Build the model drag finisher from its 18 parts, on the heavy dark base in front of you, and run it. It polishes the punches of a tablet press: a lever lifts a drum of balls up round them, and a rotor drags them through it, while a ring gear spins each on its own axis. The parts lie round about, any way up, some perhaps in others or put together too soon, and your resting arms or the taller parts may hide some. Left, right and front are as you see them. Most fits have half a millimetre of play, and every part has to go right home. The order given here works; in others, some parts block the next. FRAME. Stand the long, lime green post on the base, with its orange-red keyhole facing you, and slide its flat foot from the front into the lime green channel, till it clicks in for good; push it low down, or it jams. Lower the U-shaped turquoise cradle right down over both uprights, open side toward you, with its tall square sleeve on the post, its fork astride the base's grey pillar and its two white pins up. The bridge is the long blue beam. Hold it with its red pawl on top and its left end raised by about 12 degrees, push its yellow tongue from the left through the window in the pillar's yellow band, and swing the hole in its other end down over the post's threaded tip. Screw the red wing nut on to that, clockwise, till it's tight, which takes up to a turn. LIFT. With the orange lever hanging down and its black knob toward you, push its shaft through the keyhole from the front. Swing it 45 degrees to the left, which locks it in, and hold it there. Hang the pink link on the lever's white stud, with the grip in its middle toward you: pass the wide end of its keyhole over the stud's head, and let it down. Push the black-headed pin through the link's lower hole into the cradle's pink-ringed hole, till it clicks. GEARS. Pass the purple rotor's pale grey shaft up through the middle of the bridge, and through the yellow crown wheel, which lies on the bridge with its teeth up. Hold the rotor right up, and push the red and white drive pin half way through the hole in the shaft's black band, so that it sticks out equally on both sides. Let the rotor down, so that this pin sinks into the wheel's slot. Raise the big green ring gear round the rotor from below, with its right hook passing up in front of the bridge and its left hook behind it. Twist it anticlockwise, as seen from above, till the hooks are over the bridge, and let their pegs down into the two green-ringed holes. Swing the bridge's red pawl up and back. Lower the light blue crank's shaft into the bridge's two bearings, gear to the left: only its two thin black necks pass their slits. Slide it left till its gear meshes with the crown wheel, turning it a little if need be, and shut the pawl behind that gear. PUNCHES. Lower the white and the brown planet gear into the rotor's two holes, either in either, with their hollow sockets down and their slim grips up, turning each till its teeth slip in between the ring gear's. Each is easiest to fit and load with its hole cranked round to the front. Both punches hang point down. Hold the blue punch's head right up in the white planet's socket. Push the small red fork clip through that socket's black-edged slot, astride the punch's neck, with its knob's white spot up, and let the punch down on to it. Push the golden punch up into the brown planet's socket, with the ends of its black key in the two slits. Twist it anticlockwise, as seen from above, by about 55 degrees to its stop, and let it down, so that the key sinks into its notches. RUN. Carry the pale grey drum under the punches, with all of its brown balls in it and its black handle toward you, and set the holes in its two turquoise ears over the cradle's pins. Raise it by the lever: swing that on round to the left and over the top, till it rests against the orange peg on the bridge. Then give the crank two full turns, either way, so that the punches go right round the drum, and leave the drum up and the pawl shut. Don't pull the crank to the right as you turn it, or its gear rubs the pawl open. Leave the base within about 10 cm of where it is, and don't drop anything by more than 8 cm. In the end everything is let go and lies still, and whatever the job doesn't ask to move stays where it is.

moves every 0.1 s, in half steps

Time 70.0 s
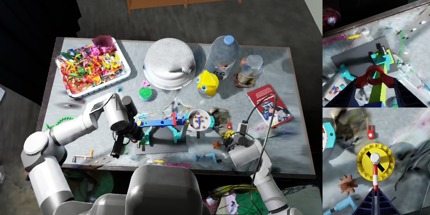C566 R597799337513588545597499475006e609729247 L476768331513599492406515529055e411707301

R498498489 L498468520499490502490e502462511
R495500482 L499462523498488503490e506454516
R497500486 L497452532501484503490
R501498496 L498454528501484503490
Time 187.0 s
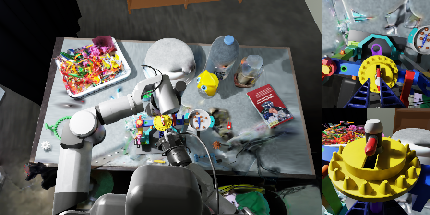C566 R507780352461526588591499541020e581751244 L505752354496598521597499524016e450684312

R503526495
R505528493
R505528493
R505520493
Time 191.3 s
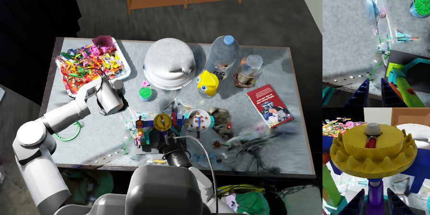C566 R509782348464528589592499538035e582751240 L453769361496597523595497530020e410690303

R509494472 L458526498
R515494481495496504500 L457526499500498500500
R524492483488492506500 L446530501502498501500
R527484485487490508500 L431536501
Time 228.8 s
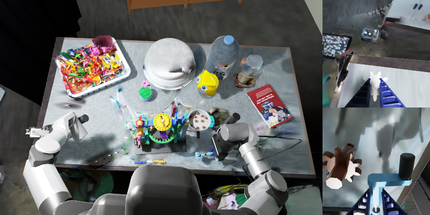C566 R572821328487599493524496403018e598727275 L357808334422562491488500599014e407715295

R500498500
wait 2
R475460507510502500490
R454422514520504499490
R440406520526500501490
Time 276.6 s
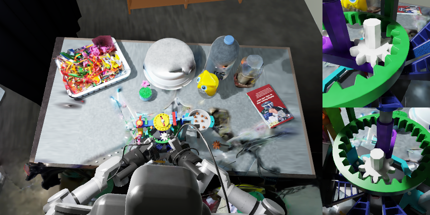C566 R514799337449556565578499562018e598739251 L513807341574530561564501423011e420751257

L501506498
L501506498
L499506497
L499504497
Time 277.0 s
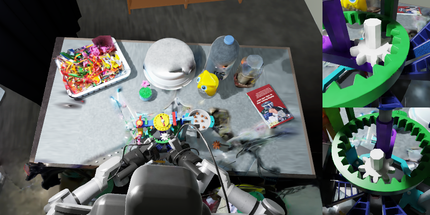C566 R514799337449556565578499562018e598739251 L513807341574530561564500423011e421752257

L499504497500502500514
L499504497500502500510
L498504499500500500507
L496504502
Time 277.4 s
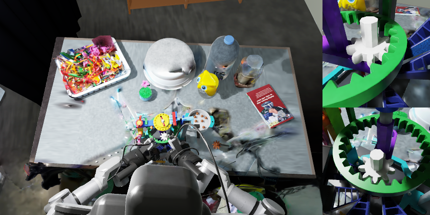C566 R514798337449556565578499562018e598739251 L513807341574529560563500422021e421752257

L496504502
hold
hold
hold
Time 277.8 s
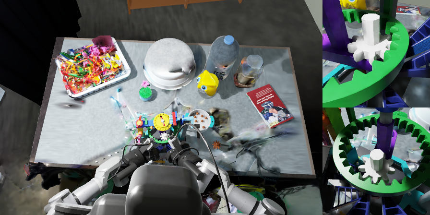C566 R514798337449556565578499562018e598739251 L513808341574529560563500422021e420751256

R503500499500502500514 L485492487
R503500499500502500510 L468484473
R501500498498500499507 L457478463
L460470463501498498500
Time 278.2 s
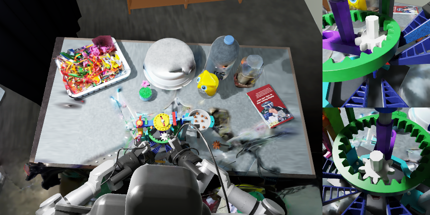C566 R514798337449556566579499562027e599739251 L506804336574529561563501423021e414750251

R512488486 L465456463502492497509
R523476470499502502500 L469446464503488495509
R524474473 L479452471505490493505
R522474486494508513500 L478452475505490493500
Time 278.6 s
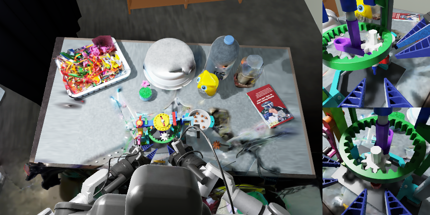C566 R518794333449555566580502561027e603736247 L500795329570525566569501427029e409747239

R527472497490514522500 L475442476503488492500
R520482499493510514500 L484458484502492494500
R519482501491510516500 L493478493
R522476503487516525500 L495486497502496501500
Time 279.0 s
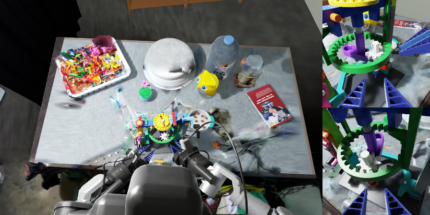C566 R522789333447552566583518553027e606732244 L497788327568523570572500431029e408746232

R531474504486518527500 L497492498
R529474503485516526500
R531474504485516526500
R528472505485518526500
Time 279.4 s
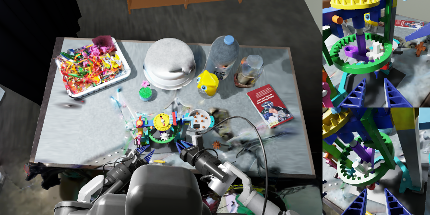C566 R528784333445549567583540539027e611727242 L497787326567523571573500431029e408746230

R529476503485518526500
R529476503485516526500
R531478504483516525505
R530478506483516525505
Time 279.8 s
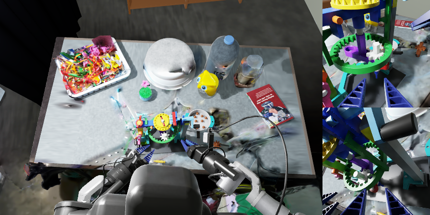C566 R533779334444546568577560523030e615721240 L497787326567522571573500431029e408746230

R528478505483518525500
R528480505483518525500e513476492
R525478505483516525500
R527478507483516525500
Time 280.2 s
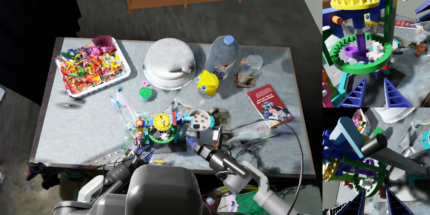C566 R538774335444544570565575505032e618715239 L497787326567522571573500431029e408746230

R527480507483516525500
R525482505481518524500
R523482506481518524500e510476500
R520480506483516525500
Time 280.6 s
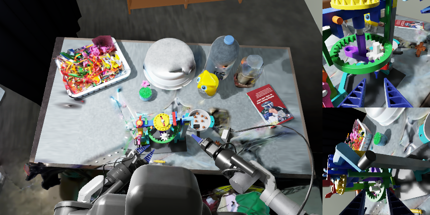C566 R543769337445543571549586487032e620709240 L497787326567522571573500431029e408746230

R520482509481516524500
R520484509481516524500
R518484510481516524500
R516488511480516522500
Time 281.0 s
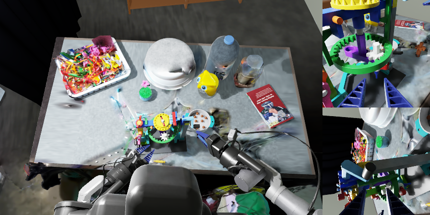C566 R547766339446543572530590469032e622702242 L497787326567522571573500431029e408746230

R510492507489510512500
R508494506490508510500
R507494507487510515500e504476515
R509492511489510512500
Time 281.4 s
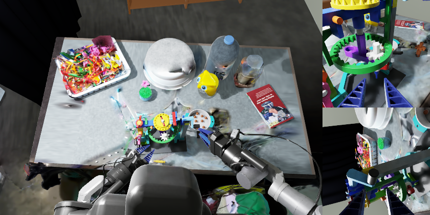C566 R549764340446543572519590461032e623698244 L497787326567522571573500431029e408746230

R507496505494504505500
R505496503493504507500
R505496506490506510500
R505496506490508510500
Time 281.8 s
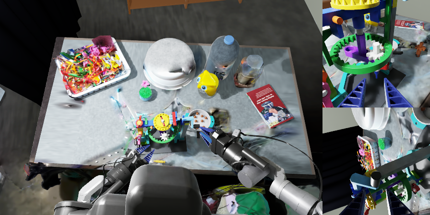C566 R550763342447544572510588454032e623695247 L497787326567522571573500431029e408746230

R505496506493506507500e501500498
R502498504495504504500
R503500502496504502500
hold
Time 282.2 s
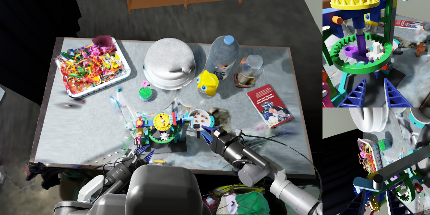C566 R551763342448545573506587451032e623695246 L497787326567522571573500431029e408746230

Re500490507
Re500488510
hold
hold
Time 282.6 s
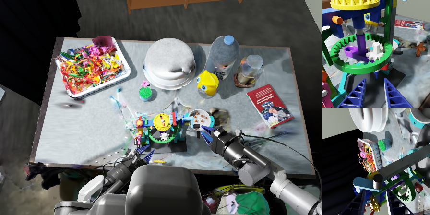C566 R551763342448545572506587450032e623695247 L497787326567522571573500431029e408746230

hold
hold
hold
hold
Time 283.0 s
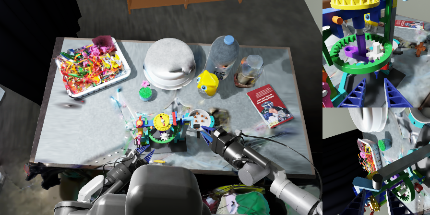C566 R551763342448545572506586450032e623695247 L497787326567522571573500431029e408746230

hold
hold
R492506512
R484514523501498503500
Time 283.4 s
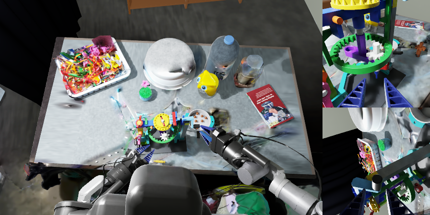C566 R549764344447545572506587450032e622697248 L497787326567522571573500431029e408746230

R480516530
R481520528
R490512518500500500479
R500502507501500498479
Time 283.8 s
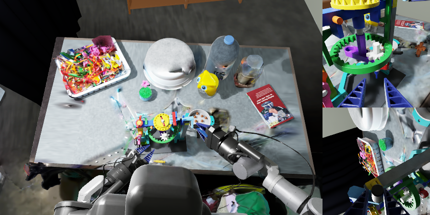C566 R546766348446544572505587450020e621704250 L497787326567522571573500431029e408746230

R502500501501500498487
R501500503500500500494e499510494
R501500503500502500494
R502498501500502500494
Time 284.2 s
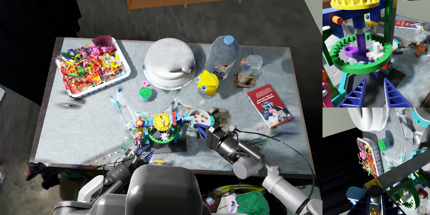C566 R546766348447545572506587450017e621705249 L497787326567522571573500431029e408746230

R502498501500500500504
hold
R498482492
R499464480
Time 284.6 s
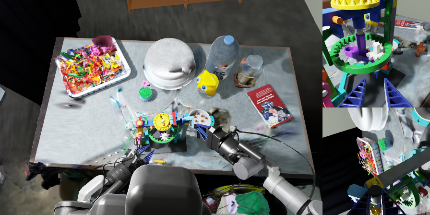C566 R546765346446545571505586450017e621704248 L497787326567522571573500431029e408746230

R499452487e501510460
R497448498e499514466
R498446513
R497448525
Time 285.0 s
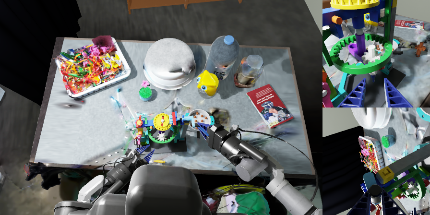C566 R546756346447546571506586449017e621704244 L497787326567522571573500431029e408746230

R497454539
R497462547
R497486547
R495498545
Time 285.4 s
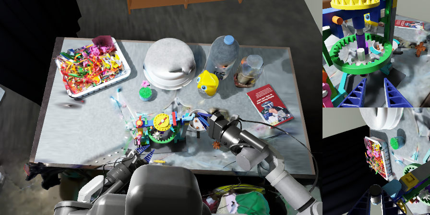C566 R545750355446544572505587451017e620705250 L497787326567522571573500431029e408746230

R496512544
R498522542
R499532533
R499540526
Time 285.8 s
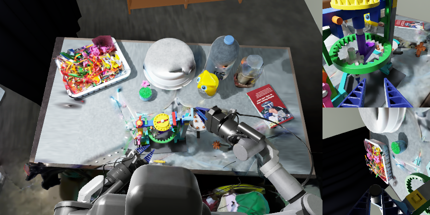C566 R544755363446544572506587451017e617711256 L497787326567522571573500431029e408746230

R501546513
R501548503
R502546489
R503546478
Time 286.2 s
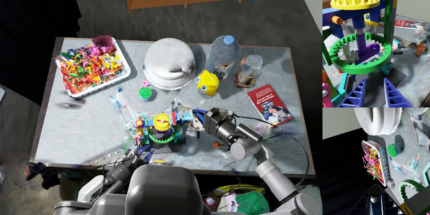C566 R544763363446544572506587452017e615717256 L497787326567522571573500431029e408746230

R503542463
R503534453
R504518449
R502506448
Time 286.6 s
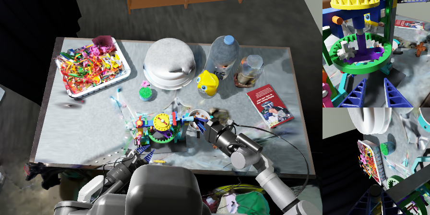C566 R545769354447544572505587451017e616717249 L497787326567522571573500431029e408746230

R501488452
R502478455
R501468467e509484465
R500462476e507490468
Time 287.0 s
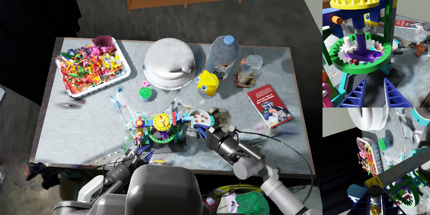C566 R546765346447545572506586450017e619712243 L497787326567522571573500431029e408746230

R501472488
R499482497
R500492500
R500494500
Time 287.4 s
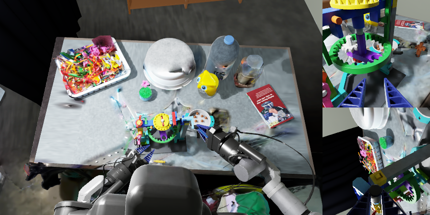C566 R546762345447545572506586450017e619711241 L497787326567522571573500431029e408746230

R500494500
R499494502
R499496502
R499496502
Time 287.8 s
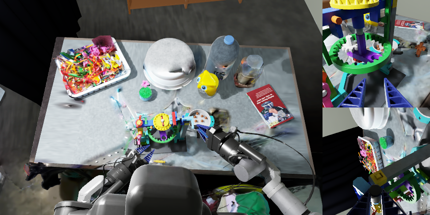C566 R546762345447545572506586450017e619711241 L497787326567522571573500431029e408746230

R499496502
hold
hold
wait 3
R500498500502500501516
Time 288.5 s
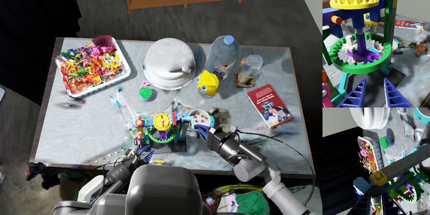C566 R546762345446544572505587451019e619711241 L497787326567522571573500431029e408746230

R500498500502500501516
R501504498498500499511
R502506497
hold
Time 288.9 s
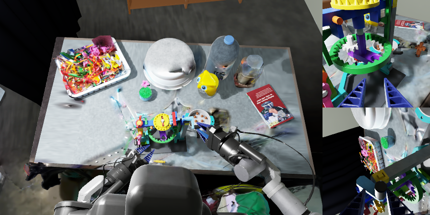C566 R546761345446544572505587451032e619711241 L497787326567522571573500431029e408746230

hold
hold
hold
hold
R516490480
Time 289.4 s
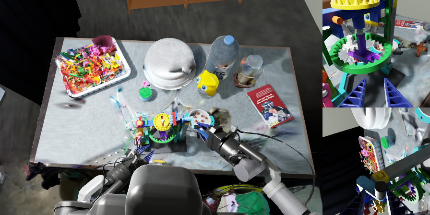C566 R547761345446544572505587451032e620709241 L497787326567522571573500431029e408746230

R533478459
R538488470498496489500
R537502489494494481500
R533514506495492472500
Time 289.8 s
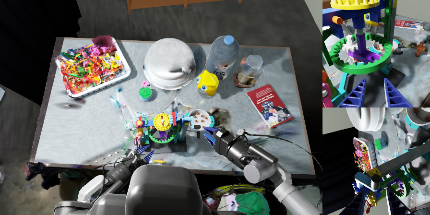C566 R554760340449551569515584448032e623699239 L497787326567522571573500431029e408746230

R530524513496490468500
R524530511495490465500
R524530511497492466500
R519530508499494466500
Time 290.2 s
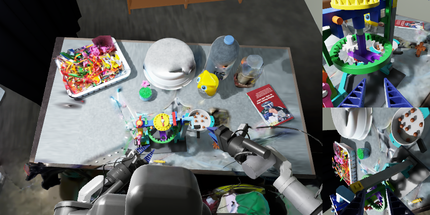C566 R560767342460565564539576448032e623697245 L497787326567522571573500431029e408746230

R518532505499496466500
R512530501499496466500
R512532501501498467500
R511534498501498467500
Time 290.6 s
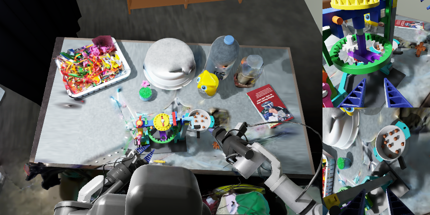C566 R564773342475573564557564448032e621703248 L497787326567522571573500431029e408746230

R511536495501498467500
R509536497502498465500
R509540494502500465500
R507540493503500468500e470564511
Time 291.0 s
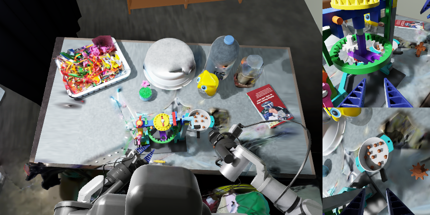C566 R568782342497576565573546450032e617715251 L497787326567522571573500431029e408746230

R507542490503502468500
R512546489502502465500
R511548488502502465500
R515552489504502466500
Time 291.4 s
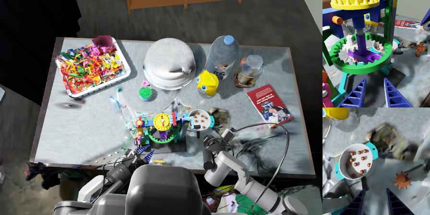C566 R571791340518572567582527449032e609727253 L497787326567522571573500431029e408746230

R514556487504502466500
R519558486503502468500
R516552487502502472500
R515542489503502478500
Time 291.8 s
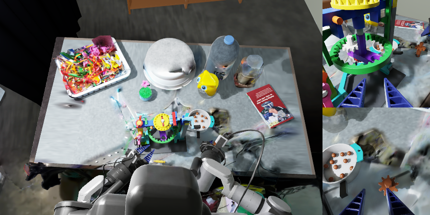C566 R574801338534564569585510449032e602736253 L497787326567522571573500431029e408746230

R511534491501502484500
R511528491502502487500
R509522494502502489500e481518489
R507520493501500491500
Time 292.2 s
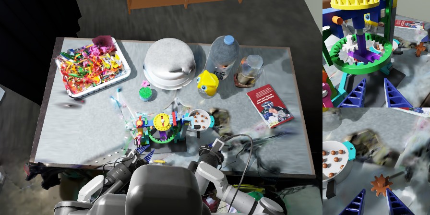C566 R576807337540559570586503449032e598740252 L497787326567522571573500431029e408746230

R507516497500500493500
R505512496501502496500
R504510498501502496500
R504508498
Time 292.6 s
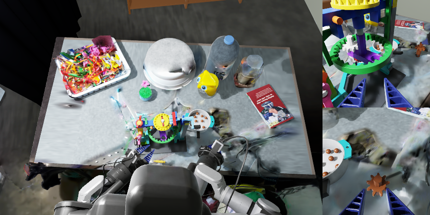C566 R577809336542558570585500448032e596741251 L497787326567522571573500431029e408746230

R503508499501500496500
R503508499503500495500
R501506498
hold
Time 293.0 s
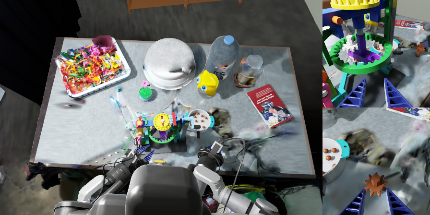C566 R578810336544556571585499448032e595742251 L497787326567522571573500431029e408746230

hold
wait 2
R507512515
R517526529
R522522532
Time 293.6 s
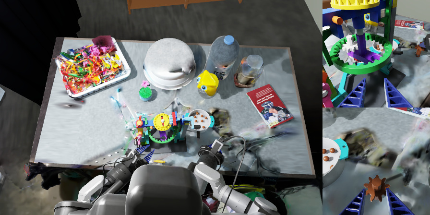C566 R580814339543556571586499448032e594742252 L497787326567522571573500431029e408746230

R519518525
R509510516
R504504508
R501500506500500500468
